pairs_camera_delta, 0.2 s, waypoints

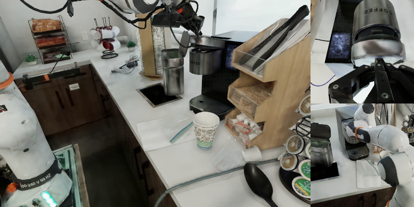R 174 -276 715, 62 43 65, -56 -35 76, 0. Camera 488, -10 -87 -49

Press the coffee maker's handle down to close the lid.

position x=-18 y=+28 z=+4 rotation rx=+0.9 ry=+0.9 rz=+0.0
